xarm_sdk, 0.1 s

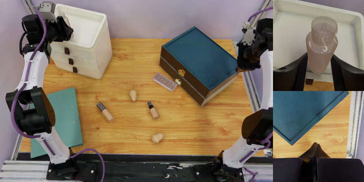R 363 -370 267, 48 -3 -88, -6 -100 0, 0. L 547 351 296, 93 -25 -26, -22 -96 17, 41. Camera -155 30 960, 51 1 -86, 2 -100 0
right.set_servo_cartesian([362.7, -370.3, 266.8, -179.8, -28.4, -3.8])
right.set_gripper_position(0)
left.set_servo_cartesian([547.1, 350.8, 295.6, 146.9, -72.2, 19.1])
left.set_gripper_position(411)

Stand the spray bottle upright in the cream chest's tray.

right.set_servo_cartesian([362.8, -370.4, 266.9, -179.8, -28.4, -3.8])
left.set_servo_cartesian([570.1, 349.3, 309.9, 145.3, -82.4, 16.8])
left.set_gripper_position(352)
